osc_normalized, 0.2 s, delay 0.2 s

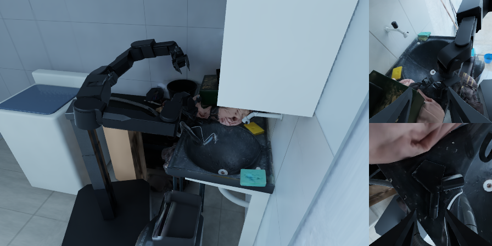R 525 55 55, 25 18 -95, 56 -83 -1, 39. L 497 171 325, 23 -88 -42, -95 -10 -31, 49. Camera 316 -1114 826, 11 82 -56, 99 -14 0

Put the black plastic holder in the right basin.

[0.011, -0.003, -0.079, 0.000, 0.004, -0.026, 0.20, 0.000, 0.000, 0.000, 0.000, 0.000, 0.000, 0.00]
